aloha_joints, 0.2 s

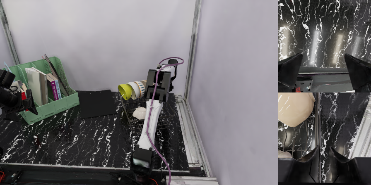R joints -16 133 121 -39 -22 -25, 566 -418 122, 66 20 -73, 29 -96 0, 23. L joints -14 50 50 -53 -1 -31, 210 240 182, 60 -13 -79, 20 -93 30, 92. Camera -547 -319 732, 87 4 -48, 4 -100 0
[-0.242, 0.872, 0.878, -0.924, -0.009, -0.534, 1.00, -0.286, 2.329, 2.104, -0.684, -0.383, -0.442, 0.25]

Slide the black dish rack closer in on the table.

[-0.242, 0.872, 0.878, -0.924, -0.009, -0.534, 1.00, -0.271, 2.337, 2.062, -0.651, -0.360, -0.417, 0.00]
